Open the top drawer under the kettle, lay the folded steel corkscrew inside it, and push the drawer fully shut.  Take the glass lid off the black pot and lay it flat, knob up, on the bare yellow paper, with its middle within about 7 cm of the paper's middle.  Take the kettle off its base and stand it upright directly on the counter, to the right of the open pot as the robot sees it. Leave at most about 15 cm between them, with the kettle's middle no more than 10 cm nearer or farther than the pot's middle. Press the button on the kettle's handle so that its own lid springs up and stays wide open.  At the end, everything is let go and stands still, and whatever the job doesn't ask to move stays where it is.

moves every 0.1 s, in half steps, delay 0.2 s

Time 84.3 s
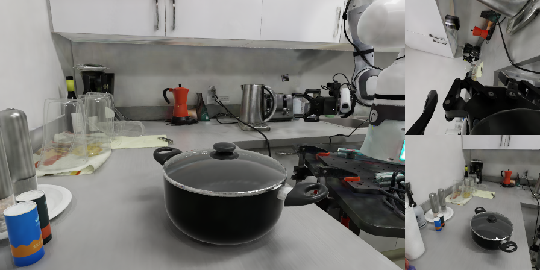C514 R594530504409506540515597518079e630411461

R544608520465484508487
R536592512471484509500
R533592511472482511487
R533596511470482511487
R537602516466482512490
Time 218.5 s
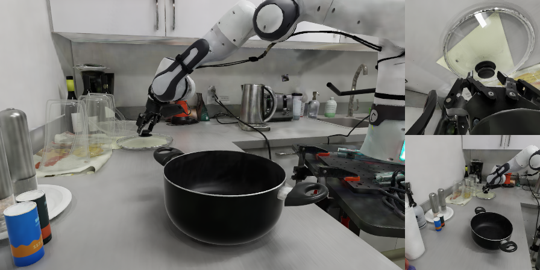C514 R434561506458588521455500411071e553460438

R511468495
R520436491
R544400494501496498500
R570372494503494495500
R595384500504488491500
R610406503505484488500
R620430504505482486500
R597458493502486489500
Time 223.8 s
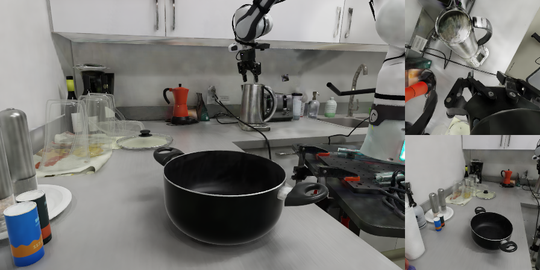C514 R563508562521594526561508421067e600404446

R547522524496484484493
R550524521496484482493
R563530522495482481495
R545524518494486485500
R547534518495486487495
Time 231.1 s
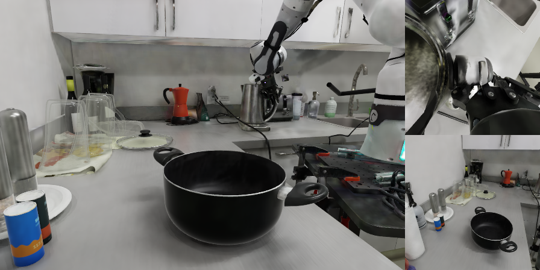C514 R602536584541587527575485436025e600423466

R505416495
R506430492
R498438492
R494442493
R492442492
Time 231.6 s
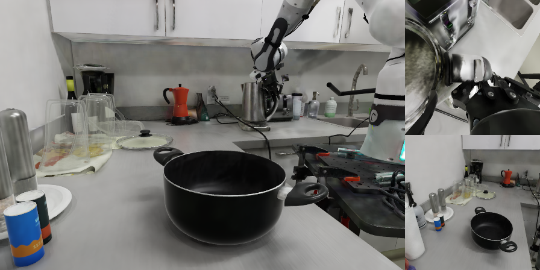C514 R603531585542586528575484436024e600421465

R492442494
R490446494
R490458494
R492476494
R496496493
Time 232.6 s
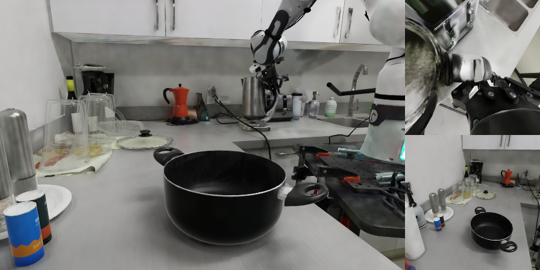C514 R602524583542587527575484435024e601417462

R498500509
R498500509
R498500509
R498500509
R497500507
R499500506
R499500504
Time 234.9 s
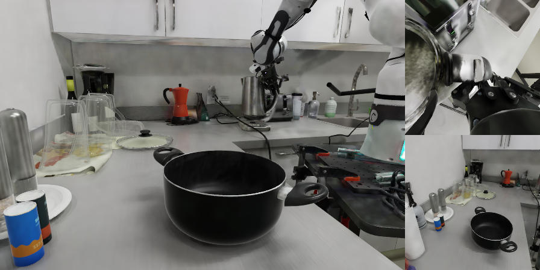C514 R602523585541587528575486435024e602417461

R493400444496498499490
R469420429496494499490
R446440420496492499490
R452464427496492499490
R444482429495492497490
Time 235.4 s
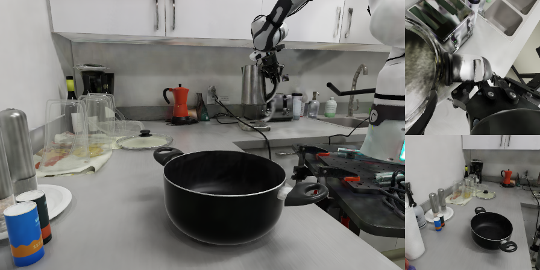C514 R600507582541586529575487436024e603410456

R441490432497492497490
R451494440499494496490
R445492439499494496490
R440488438501494496490
R452486444501494496490
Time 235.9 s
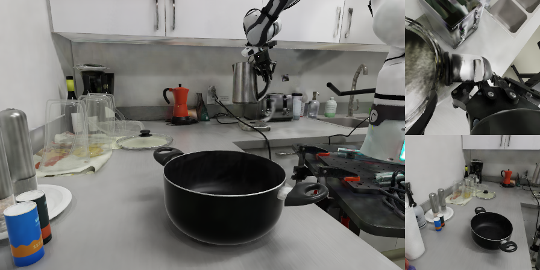C514 R586505575538588530579486441024e601407451

R449484440503492495490
R446484437503492495490
R457486440503492493490
R453488433503492493490
R450490428503490495490
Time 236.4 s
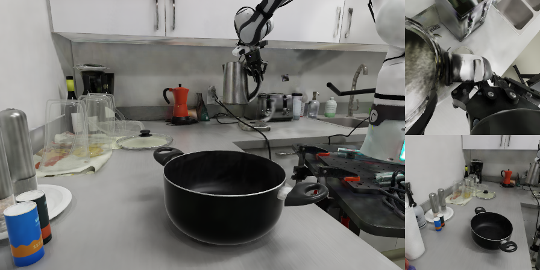C514 R572505568535588531583486445024e599406448

R459488432503490495490
R460490425505488495490
R459490421505488495490
R466490426505488497490
R463494420505486497490
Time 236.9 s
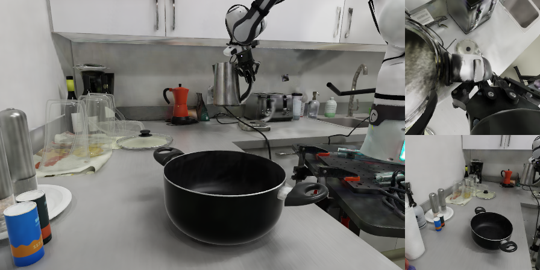C514 R560506559534588533586485451024e597404444

R462496417506484499490
R467496421506484499490
R466498416506484499490
R467498411506482499490
R472496416506482501490
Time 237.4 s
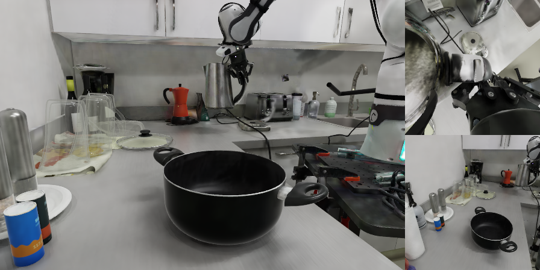C514 R550508548531588536590485459024e597402439

R473498412506482501490
R474498407506480501490
R479498412506482501490
R480498408506480501490
R479498404507480503490
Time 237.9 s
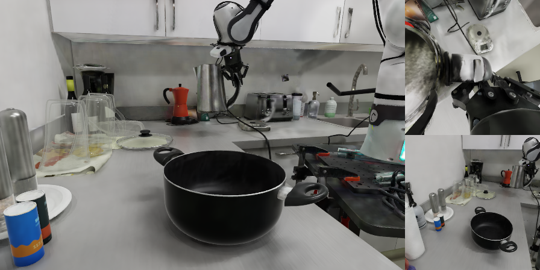C514 R540511534527588539594485469024e597399434

R485496411507482503490
R486498405507480503490
R487498402507478503490
R491496408507480503490
R493496403507478503490
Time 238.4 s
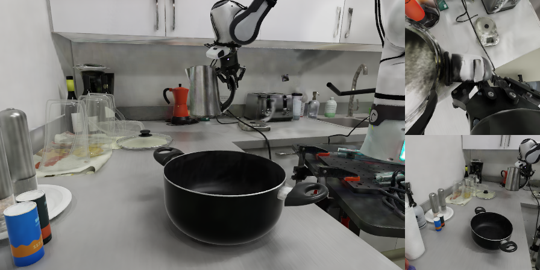C514 R533513520521588542597486480024e599396429

R495496399507478503490
R498496406507480503490
R501496401505478503490
R503496399505476505490
R505494406505478505490
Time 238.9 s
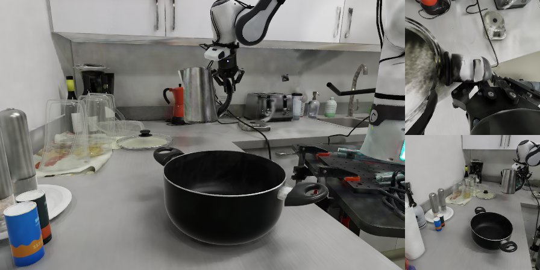C514 R528516505515588544599487493024e601394424

R508494402505478505490
R509494397505478505490
R510494403505478505490
R511494401505478505490
R513494398506476507490
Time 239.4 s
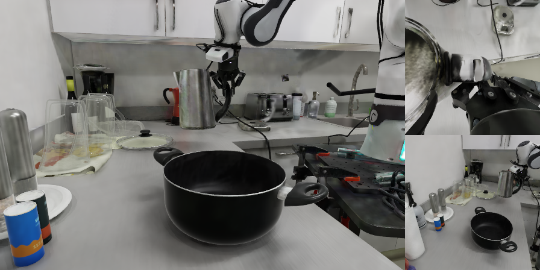C514 R525519489508589546599488506024e604392419

R515494406506478507490
R514494402506478507490
R515494398506476507490
R513492407506478507490
R512494403504478507490
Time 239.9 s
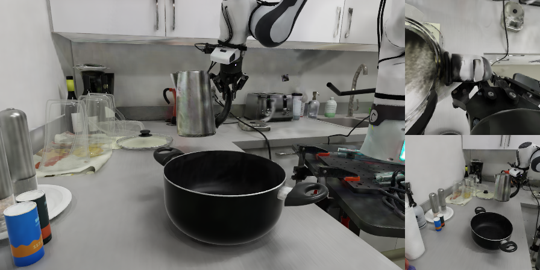C514 R524522473501589546598489519024e608390414

R511496401504476507490
R512494413504478507490
R514502410504480507490
R513508408504482507490
R514506429506486507490
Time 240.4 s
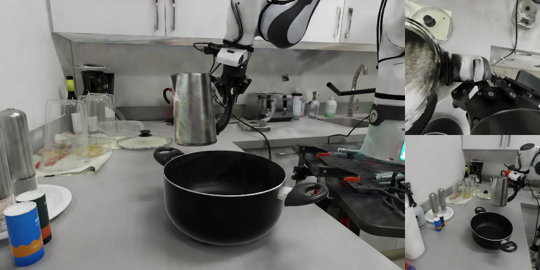C514 R522524457494589545594490532024e610389411

R513516433504488507490
R510526438504490507490
R509538442503494505490
R508544447503496503490
R506540455
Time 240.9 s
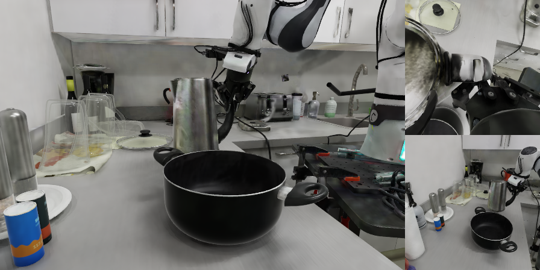C514 R522529445489588546592491539024e609389409

R502536467
R498528476501498506490
R496522482501498506490
R494512485501496506490
R495510487503496505490
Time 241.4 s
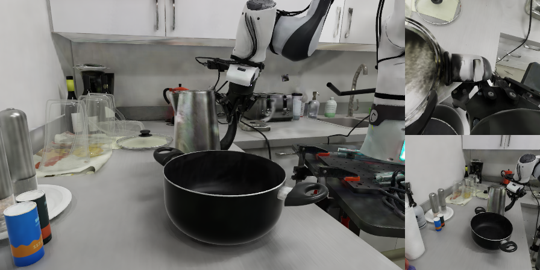C514 R524537439490588546592491539024e603391411

R495510489503496505490
R495508489503496505490
R498510490501496506490
R498512490501496506490
R500512490501496506490
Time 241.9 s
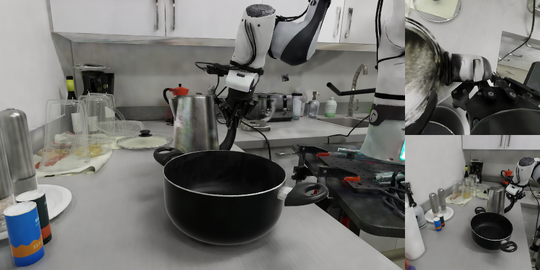C514 R523540438490588546592491539024e600392412

R504510491
R506508490
R508508490
R508508490
R508508490500496502523
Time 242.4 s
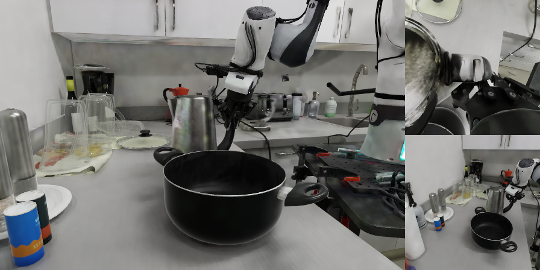C514 R522541438488588546592492539024e599393413

R510506489500498500523
R510506491500498500523
R516506496501498496514
R518508500501500496506
R521508501
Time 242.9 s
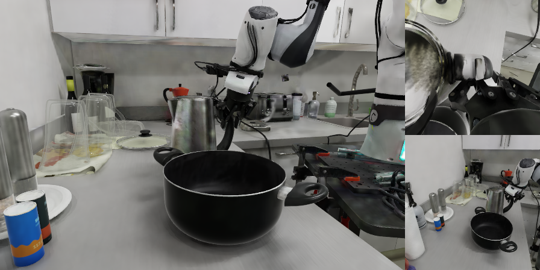C514 R520541437485588546592495540044e598393412

R519508502
R515506501
R508502500
R504500501
hold
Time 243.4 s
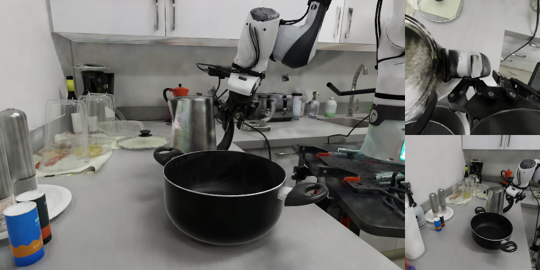C514 R522542437486588546591493540047e598393412

hold
hold
hold
hold
hold
R508488480
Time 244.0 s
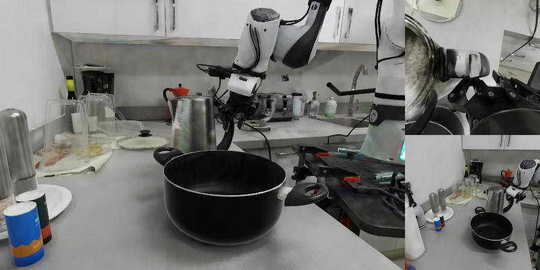C514 R523542437487588546591493540047e599393412

R517476459
R527464438
R534452426498504500500
R530446446489516505492
R525442467481528508492
R517442492476536512487
R511446502475540514493
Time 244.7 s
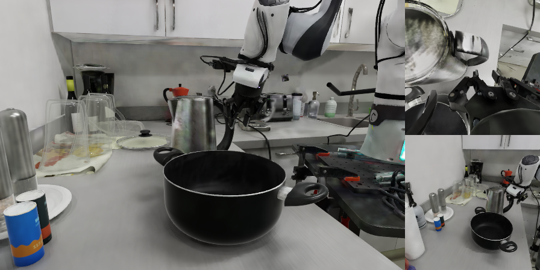C514 R526536426488589544593494536042e606390407

R505450505471540515488
R501452504469540518493
R499454502469540518488
R498454500469540518493
R498454500469540518488
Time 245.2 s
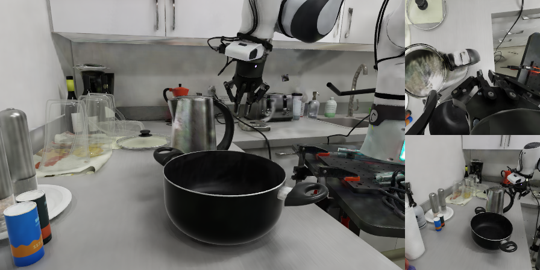C514 R528527427493595532599504510024e619388404

R499454502469542518493
R499454504471542517489
R499454504471542515494
R497462507470542513492
R494468510470542513500
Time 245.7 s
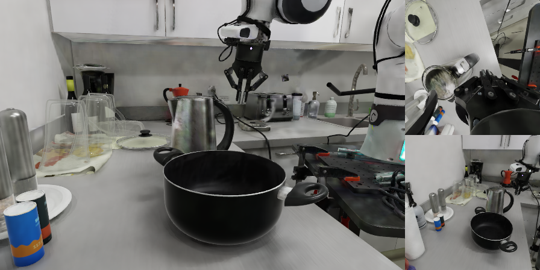C514 R527519428489598516597514481006e628387404

R487478515470542513500
R482488521470542513500
R475492524470542513500
R470494528471544515500
R462494530473544517500
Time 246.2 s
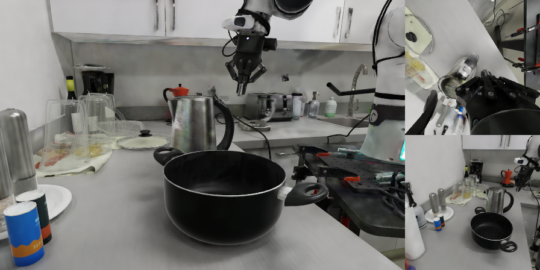C514 R527514429484599500587514453000e633388406

R458496532475542516500
R464500529482530510500
R466502529486528510500
R464502531486526510500
R462504532486528510500
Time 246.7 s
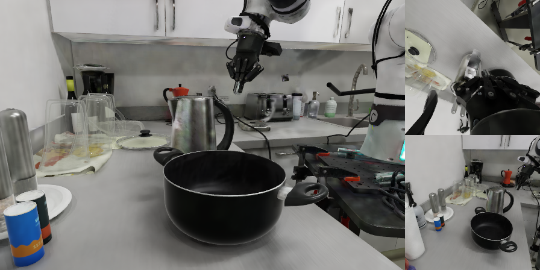C514 R524513432475596488571510431000e633388409

R467504533489522507500
R467504535491522506500
R465504535489524507500
R467504535491522506500
R473506533497516505500
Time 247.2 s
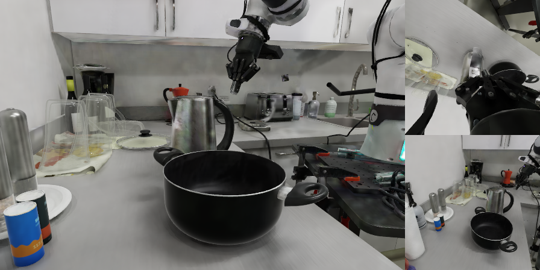C514 R522513433468593482560505420000e632388411

R476506530502510501500
R477506526504506501500
R479504525504504501500
R479504525504504501500
R483506523
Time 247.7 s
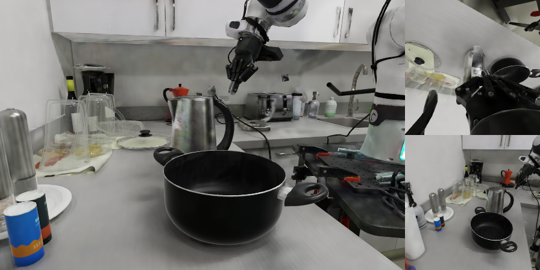C514 R520513434466592480555503417000e631388412

R487506515
R494504508
hold
hold
R502496500
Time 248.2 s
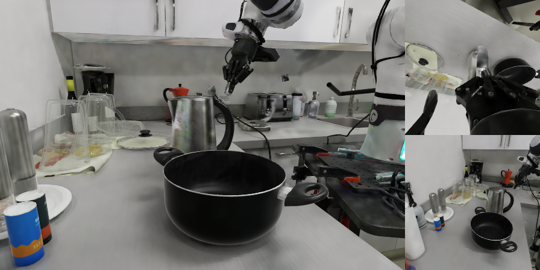C514 R518514437465592482554504416000e627388412

R501496498
R503496497
R503496497
R503496497
R503496497
R503496497
R503496497
R501510496
R501522496
R501526496
R498532499
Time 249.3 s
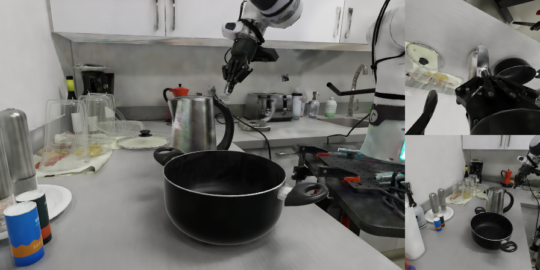C514 R517513437465592482554504416000e627388412

R496534501
R496530501
R494530501
R490528502
R491526504
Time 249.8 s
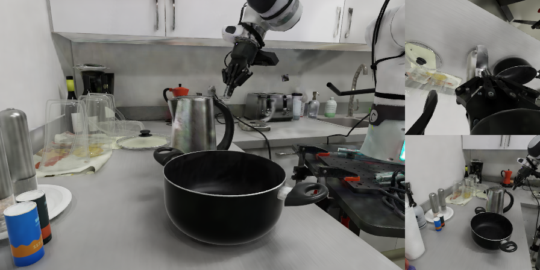C514 R517516436464591481554504416000e624388412

R489526505
R487526505
R485522506
R487520507
R488516509
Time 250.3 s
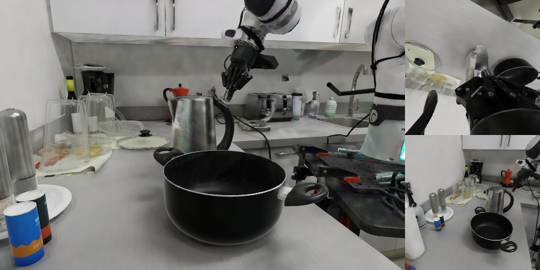C514 R517519435464591481554504416000e622388412

R490512509
R490512509
R492512508
R492512508
R495510505
